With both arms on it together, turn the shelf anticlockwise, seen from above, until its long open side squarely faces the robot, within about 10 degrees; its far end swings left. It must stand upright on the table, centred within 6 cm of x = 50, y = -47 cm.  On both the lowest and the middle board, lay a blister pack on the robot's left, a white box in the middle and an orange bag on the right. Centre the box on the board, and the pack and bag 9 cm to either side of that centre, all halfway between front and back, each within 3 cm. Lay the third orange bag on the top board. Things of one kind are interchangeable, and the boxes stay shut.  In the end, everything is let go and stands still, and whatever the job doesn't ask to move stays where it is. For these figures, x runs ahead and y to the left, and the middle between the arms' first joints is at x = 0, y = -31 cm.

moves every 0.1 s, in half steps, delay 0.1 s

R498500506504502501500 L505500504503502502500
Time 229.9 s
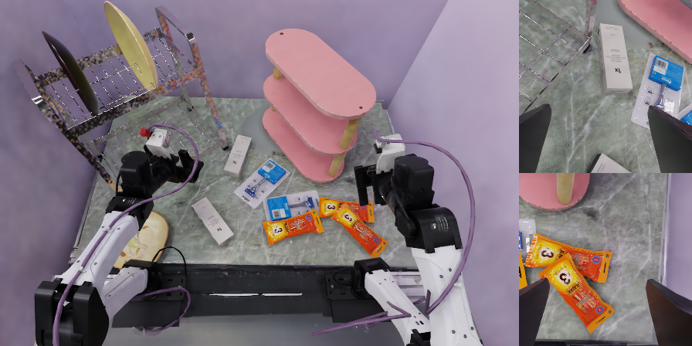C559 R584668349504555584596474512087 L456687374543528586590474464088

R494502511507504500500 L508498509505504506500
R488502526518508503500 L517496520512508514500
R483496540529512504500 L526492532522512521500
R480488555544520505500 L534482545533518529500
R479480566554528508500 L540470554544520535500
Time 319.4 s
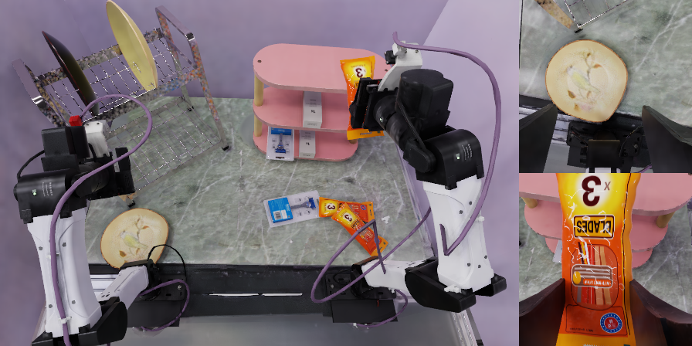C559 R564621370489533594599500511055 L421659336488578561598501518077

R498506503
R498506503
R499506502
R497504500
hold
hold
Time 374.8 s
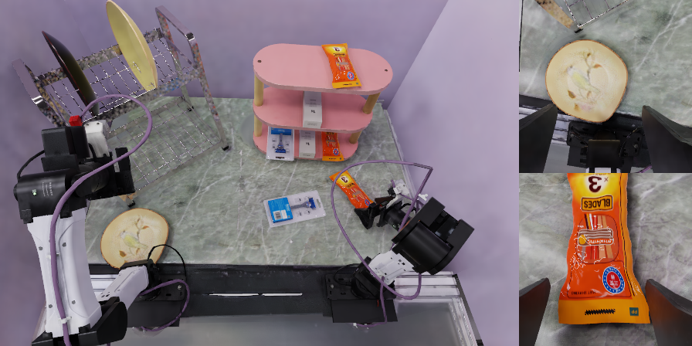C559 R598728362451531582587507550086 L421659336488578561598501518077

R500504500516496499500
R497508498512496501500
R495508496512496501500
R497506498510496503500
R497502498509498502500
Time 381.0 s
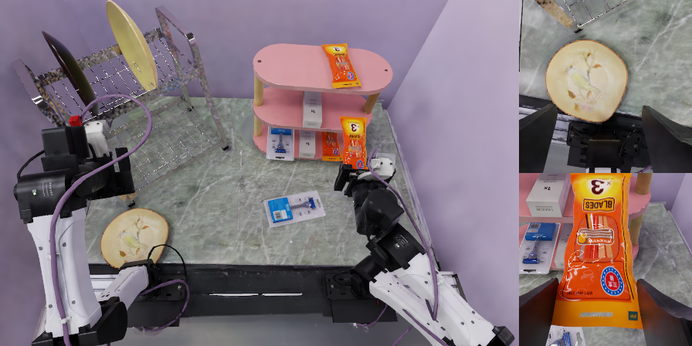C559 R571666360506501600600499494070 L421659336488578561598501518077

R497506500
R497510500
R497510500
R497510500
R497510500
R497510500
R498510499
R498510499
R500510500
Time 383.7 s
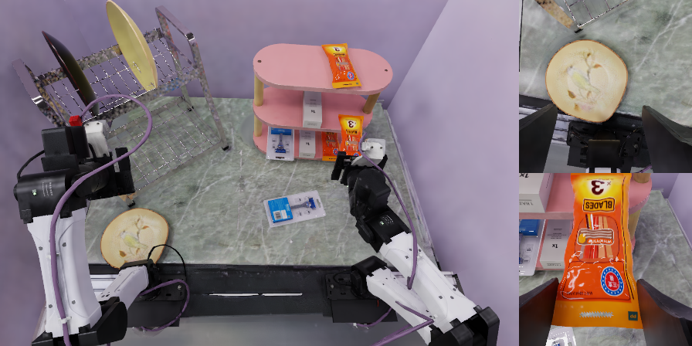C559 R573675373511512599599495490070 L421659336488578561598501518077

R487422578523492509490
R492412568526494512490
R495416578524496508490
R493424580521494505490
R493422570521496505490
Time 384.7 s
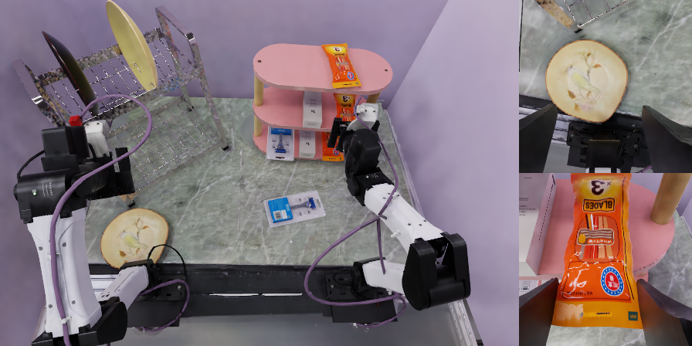C559 R573675399508513599600498492070 L421659336488578561598501518077

R499452576519494501490
R499462569516496502490
R497474548513496502490
R493478532513498502490
R495478524513498502490
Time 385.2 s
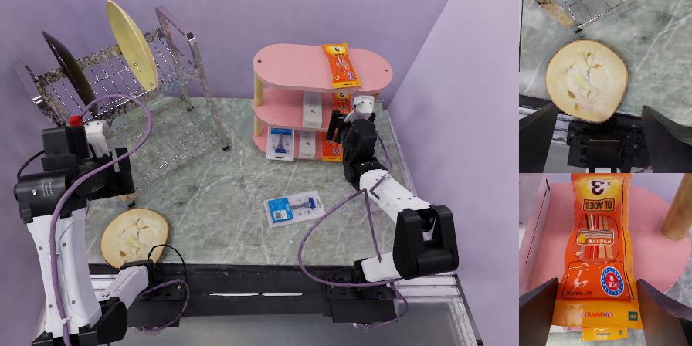C559 R574680410506515599600499494070 L421659336488578561598501518077

R496472519513498502490
R498476516513498502490
R499480514512500501490
R499486512512500501490
R498492509509500502490
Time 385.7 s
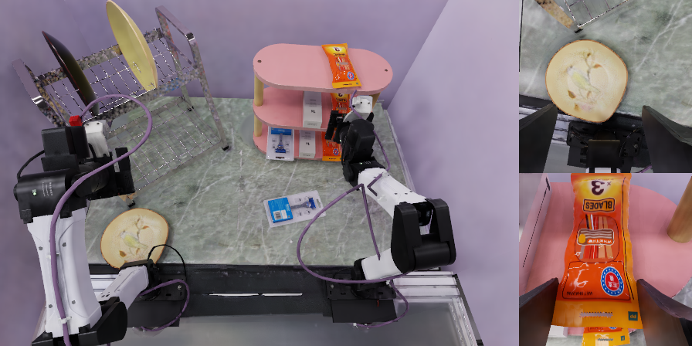C559 R573681412506514599600499495070 L421659336488578561598501518077

R500496507507500500490
R499500504507500500490
R499504504
R499504504
R499504504
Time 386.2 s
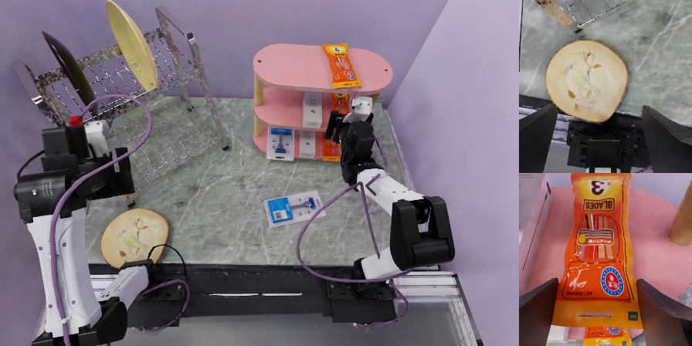C559 R573682412505511599600500495070 L421659336488578561598501518077

R500504503
R500504500
hold
hold
hold
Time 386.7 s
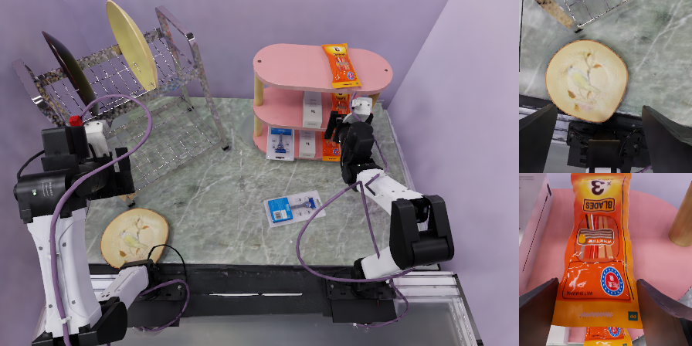C559 R573682412505510599600500495070 L421659336488578561598501518077

hold
hold
R500502500498500499518
R500502500498500499518
R500502500498500499516
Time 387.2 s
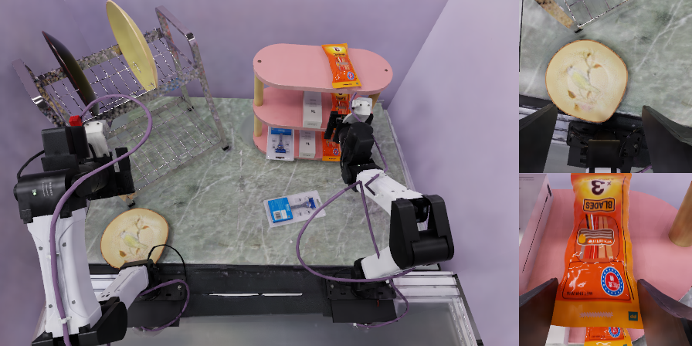C559 R573682413505509599600500495078 L421659336488578561598501518077

hold
hold
hold
hold
R500488500
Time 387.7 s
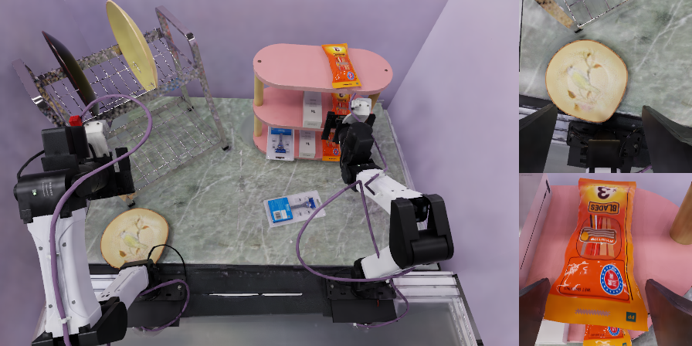C559 R573683413505510599600499495086 L421659336488578561598501518077

R500480500
R498464499
R500446497
R499434492
R499422487
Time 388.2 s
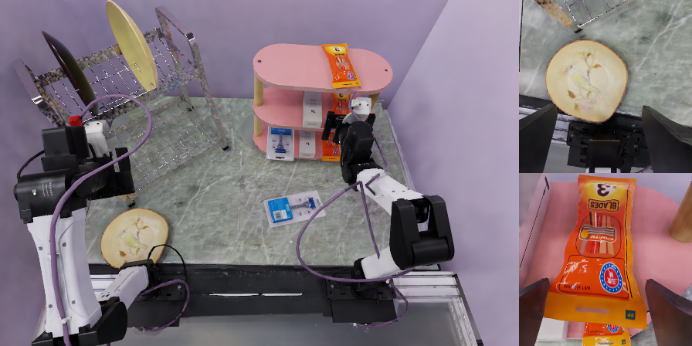C559 R573683412505513599600499495086 L421659336488578561598501518077

R497426463508500503500
R495436442509502502500
R494454421506496502500
R489480407501492498500
R489500430497492498500
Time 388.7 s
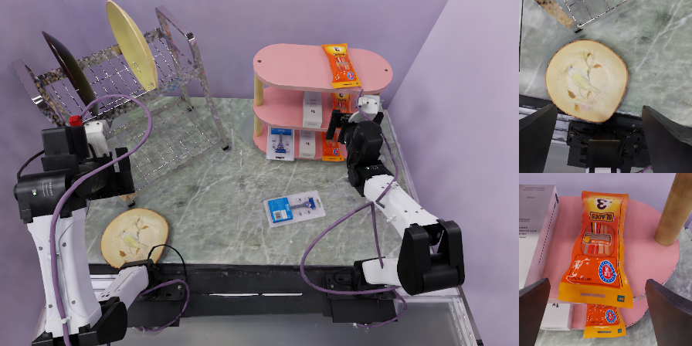C559 R574672403505510599600499495086 L421659336488578561598501518077

R482516447492482497500
R476526458489472494500
R472540460484460491500
R471538461486452489500
R472534467486446489500
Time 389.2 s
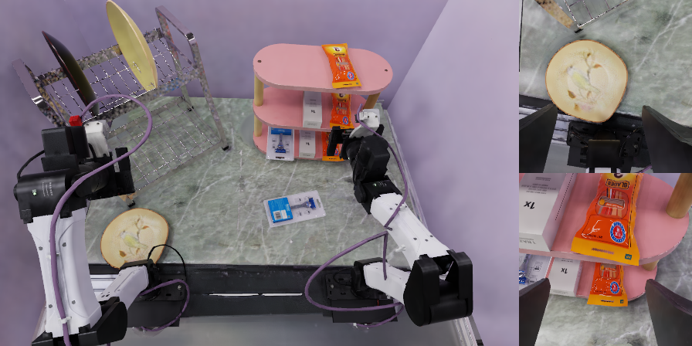C559 R571676393493515599600497508086 L421659336488578561598501518077

R465538467486442489500
R462540464486440489495
R458542462486438489495
R458542459487436491494
R459544458486436492500
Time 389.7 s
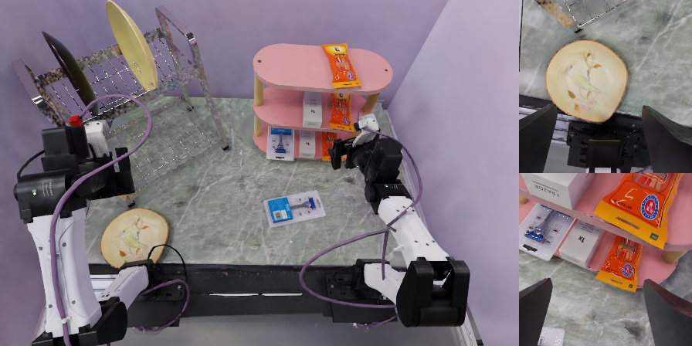C559 R569683388466526591593493536082 L421659336488578561598501518077

R459546458486436492495
R459544458486436492500
R460538456489436494495
R462530457492436497500
R462522460496436499495
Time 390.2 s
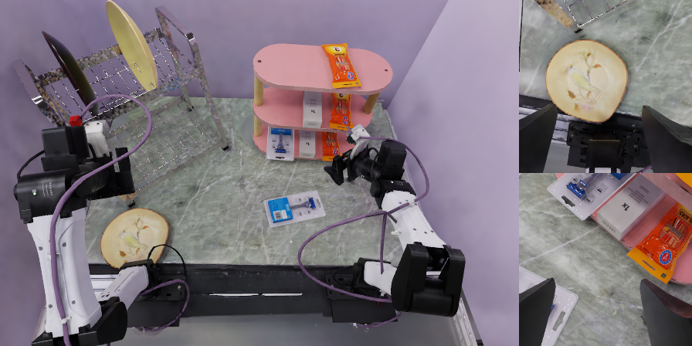C559 R565695381440538571575496566076 L421659336488578561598501518077

R462522460497434500500
R462526457499434502500
R463530453499434504500
R460532446500436507500
R459532445500436510500
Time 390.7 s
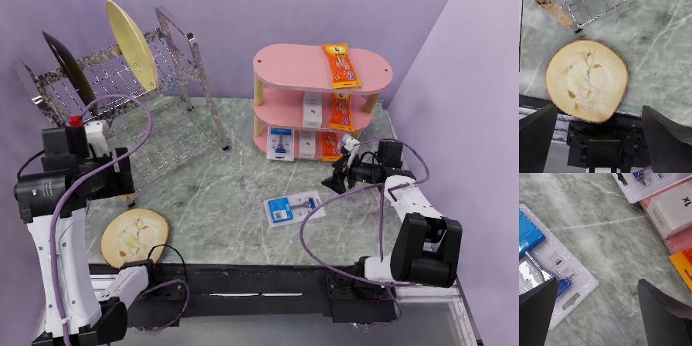C559 R560705375421543544548499588072 L421659336488578561598501518077

R468514456502452511500
R468508459501458513500
R468502462501462513500
R468500466501464513500
R473498473499472514500
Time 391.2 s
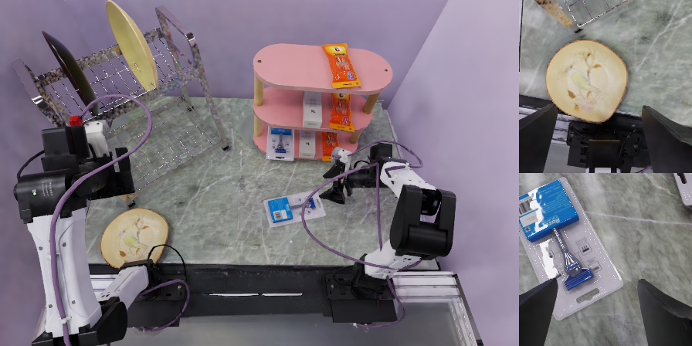C559 R557713369412543520523501597072 L421659336488578561598501518077

R471492471499474514500
R473488475499476514500
R473486480498478513500
R473488480496480512500
R473486480495484514500
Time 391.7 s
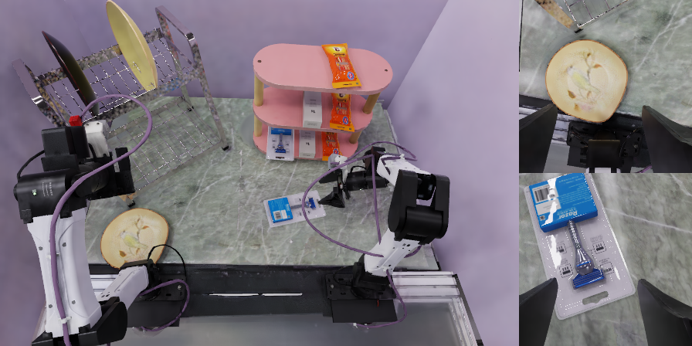C559 R555716366409542508508500600072 L421659336488578561598501518077

R474486481495486514500
R477486483493486512500
R479482487493490512500
R482478491494494511500
R482476491494496511500
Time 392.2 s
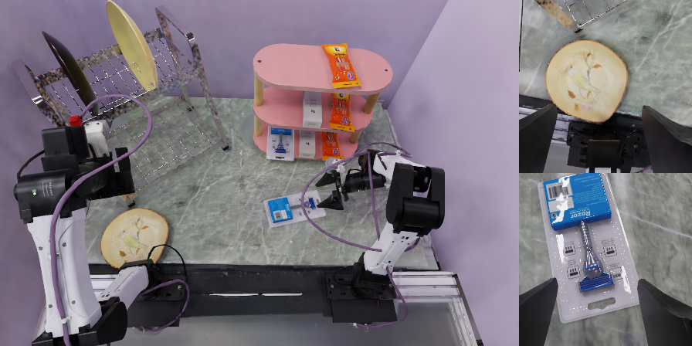C559 R553718364409541500500500600072 L421659336488578561598501518077

R483476493494498511500
R483476493493498510500
R485476494493500510500
R486478495493500510500
R491484496494500508500
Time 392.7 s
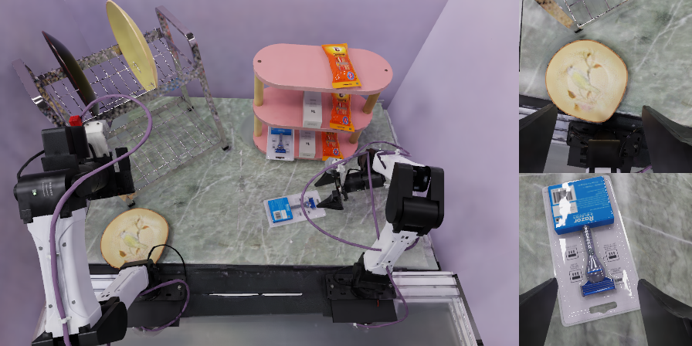C559 R552717363408539499499501600072 L421659336488578561598501518077

R495490496496500505500
R497498498
hold
hold
R502504501
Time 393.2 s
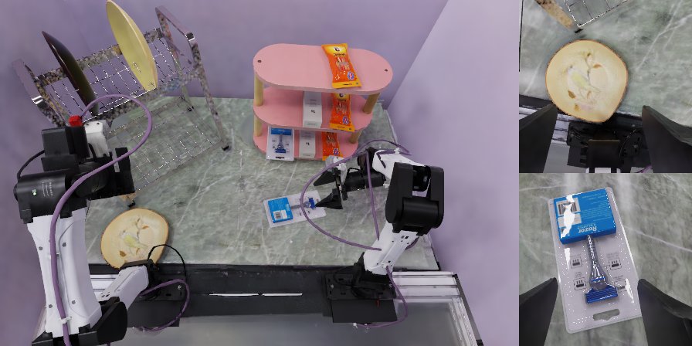C559 R551715363407536498499503600072 L421659336488578561598501518077

R502504501
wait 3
R502510501
R502520501
R502540501500502500500
R503552500
R501550496
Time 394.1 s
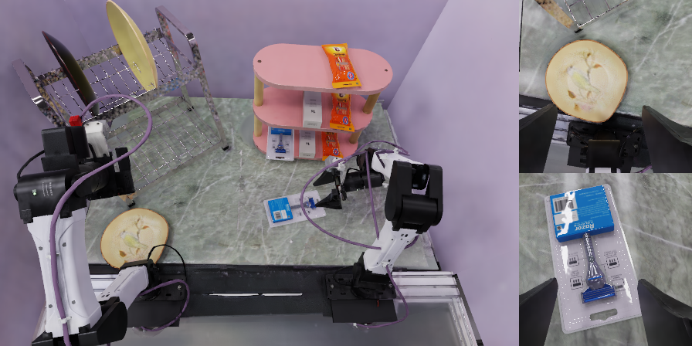C559 R551718363407536498499502600072 L421659336488578561598501518077

R502546497
R501538498
R502536497501504498500
R501532496
R501528496
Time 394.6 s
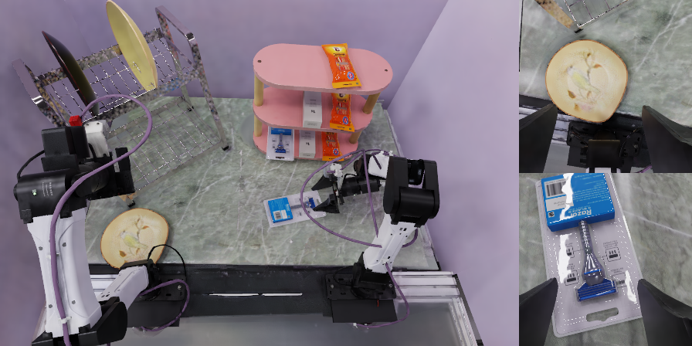C559 R551725363407536498499502600072 L421659336488578561598501518077

R502522497
R502524494
R502524491494502501500
R502526491493502500500
R502520491494502501500
